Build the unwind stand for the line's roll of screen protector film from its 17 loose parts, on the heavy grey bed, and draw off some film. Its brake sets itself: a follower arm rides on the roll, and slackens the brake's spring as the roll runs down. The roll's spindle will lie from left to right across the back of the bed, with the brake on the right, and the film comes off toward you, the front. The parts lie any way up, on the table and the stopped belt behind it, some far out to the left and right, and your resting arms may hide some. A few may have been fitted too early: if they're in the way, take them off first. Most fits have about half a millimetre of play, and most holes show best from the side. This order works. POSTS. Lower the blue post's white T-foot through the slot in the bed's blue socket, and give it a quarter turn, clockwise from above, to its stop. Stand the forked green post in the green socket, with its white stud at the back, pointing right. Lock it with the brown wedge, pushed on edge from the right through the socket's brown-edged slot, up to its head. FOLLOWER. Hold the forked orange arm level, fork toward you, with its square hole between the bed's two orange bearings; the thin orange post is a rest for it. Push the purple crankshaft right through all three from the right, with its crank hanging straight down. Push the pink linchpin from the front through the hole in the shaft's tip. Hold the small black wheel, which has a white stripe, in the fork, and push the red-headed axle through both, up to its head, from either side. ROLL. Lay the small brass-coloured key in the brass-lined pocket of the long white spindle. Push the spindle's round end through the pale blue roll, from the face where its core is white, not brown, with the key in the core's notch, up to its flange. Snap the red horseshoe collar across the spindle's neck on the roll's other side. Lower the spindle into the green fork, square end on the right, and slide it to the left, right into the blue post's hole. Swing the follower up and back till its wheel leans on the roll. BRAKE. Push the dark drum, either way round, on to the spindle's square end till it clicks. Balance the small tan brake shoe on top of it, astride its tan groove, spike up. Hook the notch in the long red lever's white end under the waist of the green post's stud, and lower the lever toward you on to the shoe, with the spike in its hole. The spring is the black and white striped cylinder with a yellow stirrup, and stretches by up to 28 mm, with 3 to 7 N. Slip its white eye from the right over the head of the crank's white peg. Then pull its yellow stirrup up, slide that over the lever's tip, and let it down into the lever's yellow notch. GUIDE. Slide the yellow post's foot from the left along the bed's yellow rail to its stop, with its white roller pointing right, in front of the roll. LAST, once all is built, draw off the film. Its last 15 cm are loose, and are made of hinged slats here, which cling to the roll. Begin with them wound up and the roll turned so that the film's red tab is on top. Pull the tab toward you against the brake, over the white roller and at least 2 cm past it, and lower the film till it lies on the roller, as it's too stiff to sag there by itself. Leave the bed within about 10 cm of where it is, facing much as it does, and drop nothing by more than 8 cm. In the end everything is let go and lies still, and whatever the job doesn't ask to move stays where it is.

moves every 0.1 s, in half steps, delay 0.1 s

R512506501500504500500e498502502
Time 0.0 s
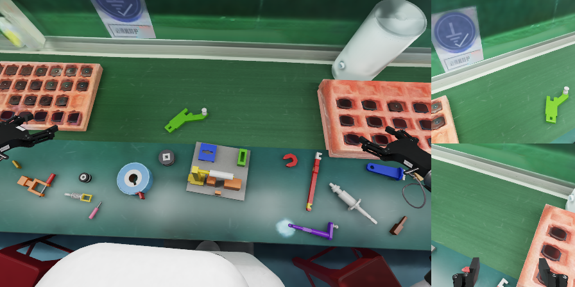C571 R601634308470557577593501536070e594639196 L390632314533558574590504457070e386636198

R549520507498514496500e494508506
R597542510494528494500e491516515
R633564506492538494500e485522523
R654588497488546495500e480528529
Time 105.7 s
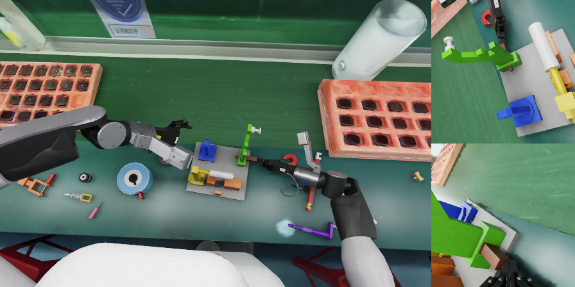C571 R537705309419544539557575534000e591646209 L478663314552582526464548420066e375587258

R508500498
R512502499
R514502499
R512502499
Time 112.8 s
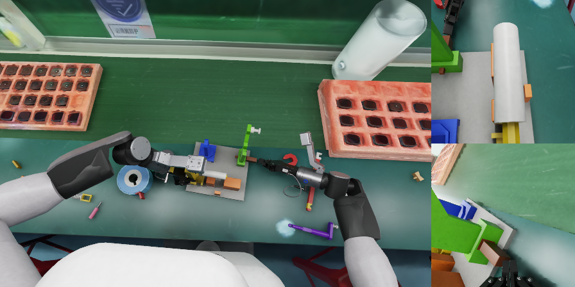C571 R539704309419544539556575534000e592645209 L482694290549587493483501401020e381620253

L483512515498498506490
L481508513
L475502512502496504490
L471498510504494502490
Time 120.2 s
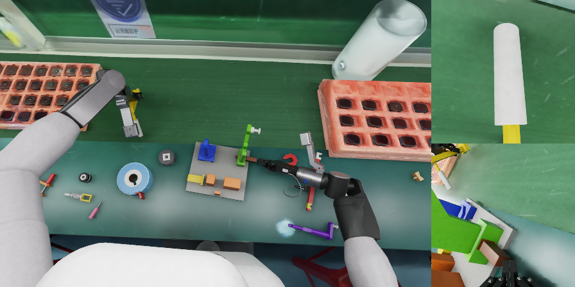C571 R539704309419544539556575534000e592645209 L417704371490592538403498478020e399613277

L500512500
L500510498498500500490
L498510498
L500512500
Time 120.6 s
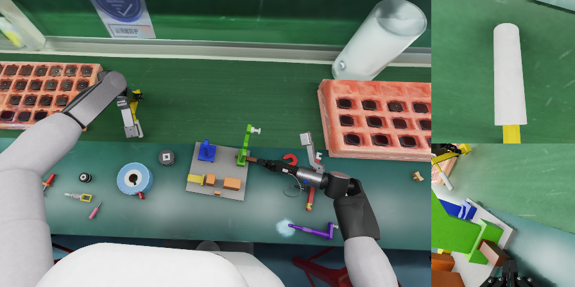C571 R539704309419544539556575534000e592645209 L417706371490592537403498478020e400614277

L500512498
L500510498
L498508500
L500508500
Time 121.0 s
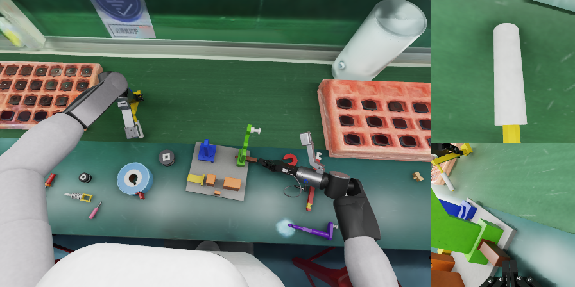C571 R539704309419544539556575534000e592645209 L417707371490592537403498478020e401615277

L500508498
L500510498
L498510500
L500510500
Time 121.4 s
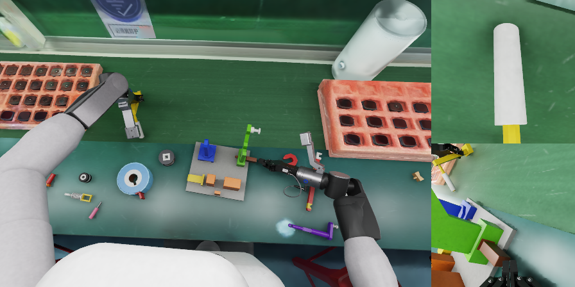C571 R539704309419544539556575534000e592645209 L417708371490592537403498478020e402615277

L500510496
L500500500
hold
hold
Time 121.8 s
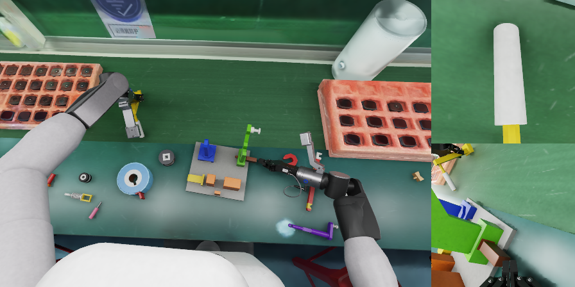C571 R539704309419544539556575534000e592645209 L417708372490592537403498478020e402615278

hold
hold
L500502500500500500524
L500502500502500500524
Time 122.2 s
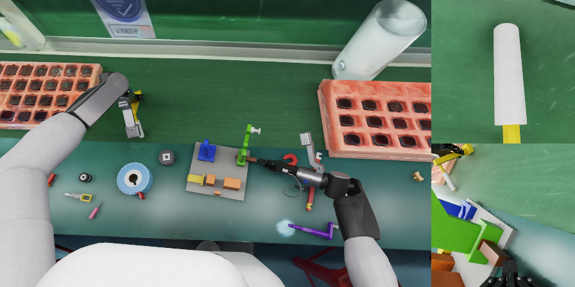C571 R539704309419544539556575534000e592645209 L417708372490592537403498478022e402615278

L500502500502500500519
hold
hold
hold
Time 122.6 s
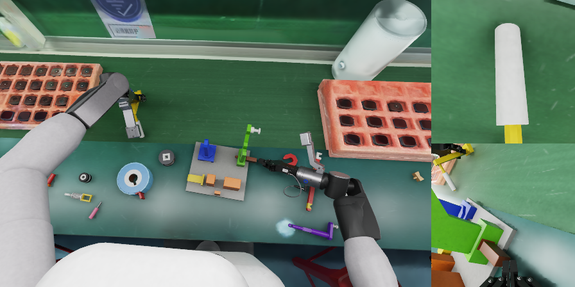C571 R539704309419544539556575534000e592645209 L417708372490592538403499478042e402615278

hold
hold
hold
L503460486
L508418471
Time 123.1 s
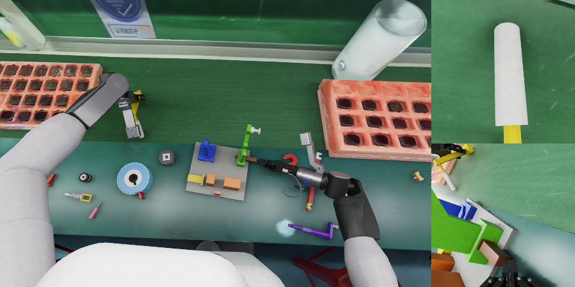C571 R539704309419544539556575534000e592645209 L417708371489592537403498478042e401614277

L509390481502500498528
L510386493502502498528
L506428502502502498518
L502470506
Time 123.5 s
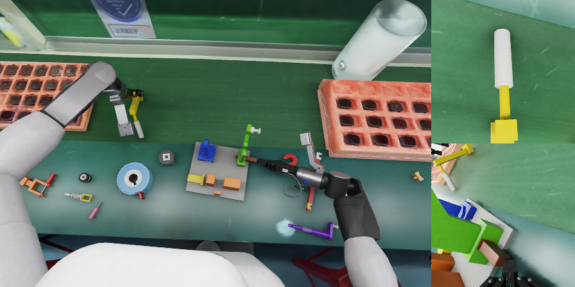C571 R539704309419544539556575534000e592645209 L418690367490592537403498478068e392609273

L500496500
hold
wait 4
L505474490
L507448480
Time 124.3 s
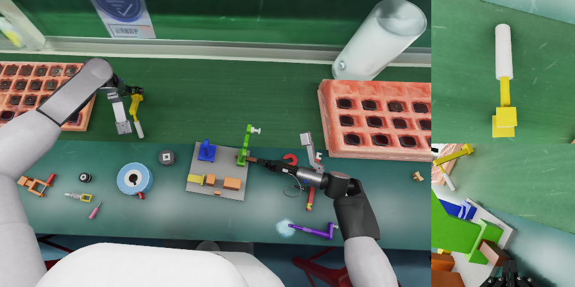C571 R539704309419544539556575534000e592645209 L418687366490592537403499478069e391607273

L509434477502500500470
L509434477502500500470
L505460488502500500480
L502484498
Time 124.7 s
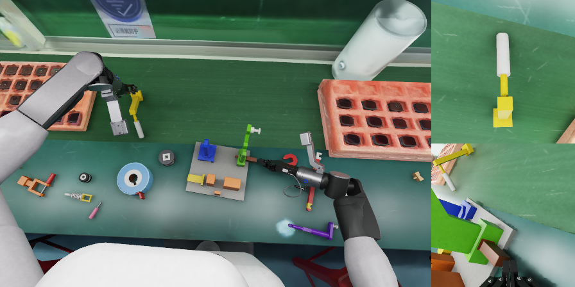C571 R539704309419544539556575534000e592645209 L420676362490592537403499478042e387604270

hold
hold
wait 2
L514504493498500496500e500502500
L554510473495500482500e496506494
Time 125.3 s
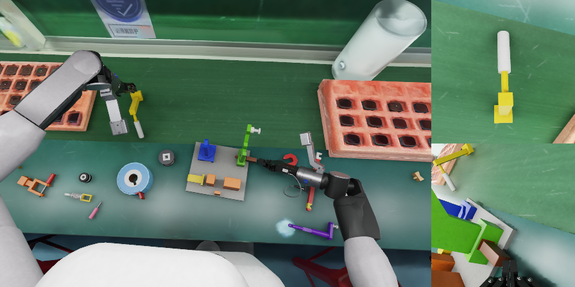C571 R539704309419544539556575534000e592645209 L420675361491592537403499478040e386604269

L609514441492502466500e489512485
L651512407487502453500e485518477
L677504375481500445500e480520471
L681490347473500444500e480520467
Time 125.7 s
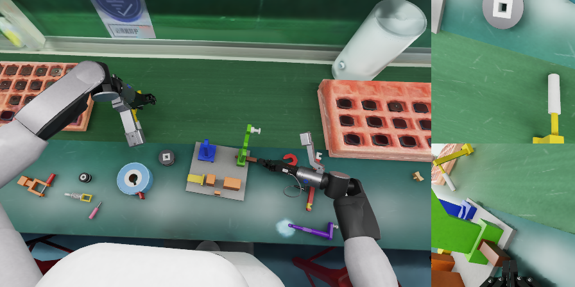C571 R539704309419544539556575534000e592645209 L444677347516594530406523476040e384606266

L674472325467500444500e480520465
L653458318463498448500e480518463
L626450324463498456500e482514465
L595450342466500468500e484510471
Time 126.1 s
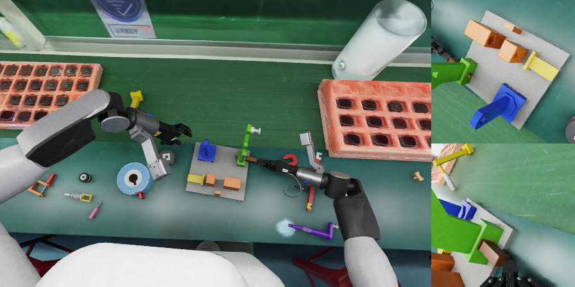C571 R539704309419544539556575534000e592645209 L478670313551586508421550464040e380609260

L564458374471500478500e489508479
L537472424481500487500e493504486
L514488469494500494500e498502494
L504496496
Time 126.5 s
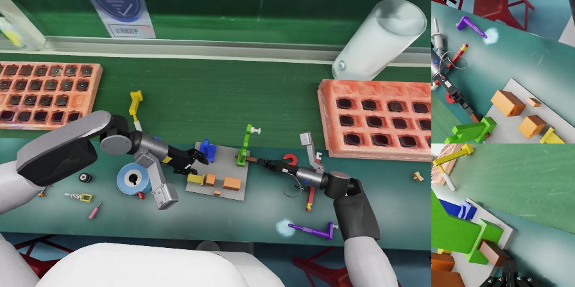C571 R539704309419544539556575534000e592645209 L490663291563578494429554455040e378611256

hold
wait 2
L510502497498500496500e504504504
L541506485487498489500e515514515
L580512465473498480500e532528532
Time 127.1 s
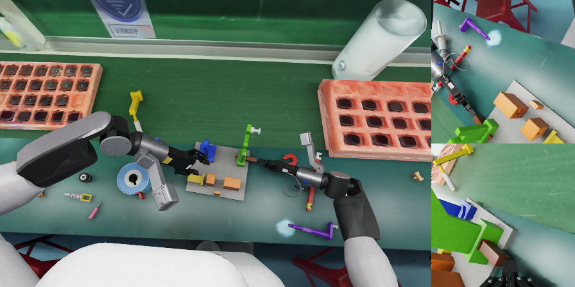C571 R539704309419544539556575534000e592645209 L492663290565576493431555453040e379612256

L615518449460496472500e551540545
L637526440450492469500e567548552
L650534431444490471500e584554555
L656548426441486478500e599558552
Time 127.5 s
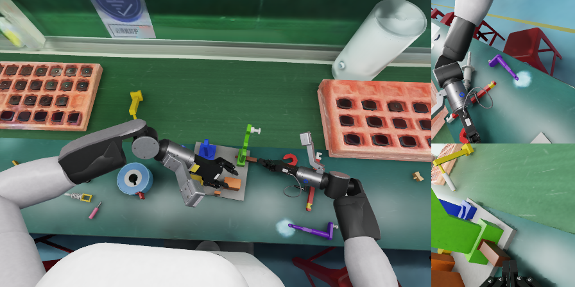C571 R539704309419544539556575534000e592645209 L516665281580556478445551434040e390619264

L656560422441482486500e613558547
L647578419446482495500e621552539
L635592416454482505500e626546528
L617600417463482512500e623538519
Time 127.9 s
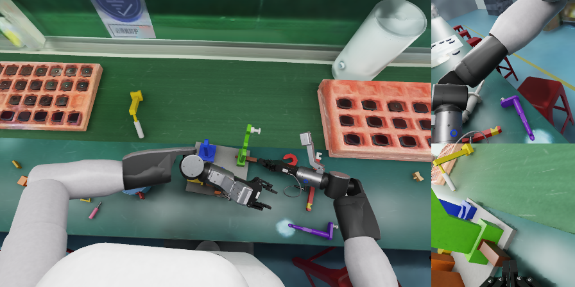C571 R539704309419544539556575534000e592645209 L547677268588537472461525411040e411630273

L597600420473482516500e617530509
L578594429481486517500e604520502
L558580440489490517500e590514497
L542560459495492514500e566508494
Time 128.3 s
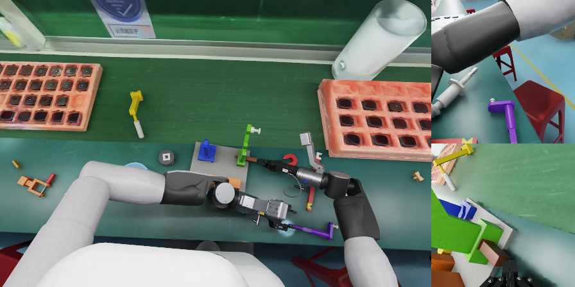C571 R539704309419544539556575534000e592645209 L566695254588541477473504404040e432635275

L522536475498496508500e540504496
L509514487e516502499
L502504496
hold
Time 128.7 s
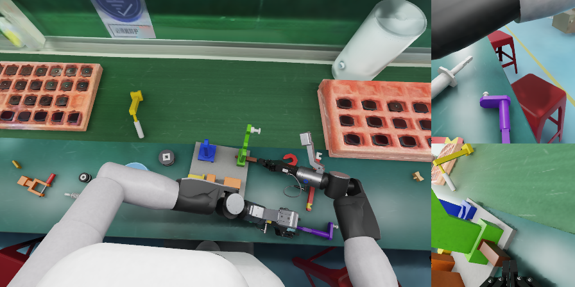C571 R539704309419544539556575534000e592645209 L570701250587545479475502403040e440637274

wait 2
L512500495e503516486
L533506490500500496500e509548451
L543516487e513572421
L530526492494496500500e512560427
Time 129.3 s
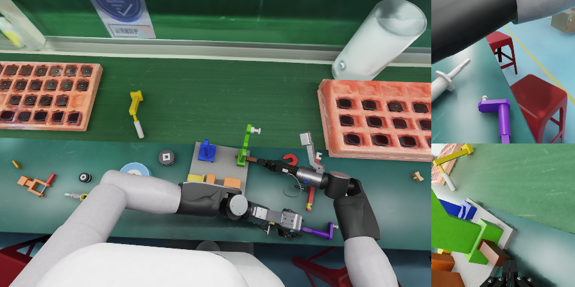C571 R539704309419544539556575534000e592645209 L574702249587545478474504404040e441641269

L512516499494494502500e506530462
L504504502
L500498502
hold
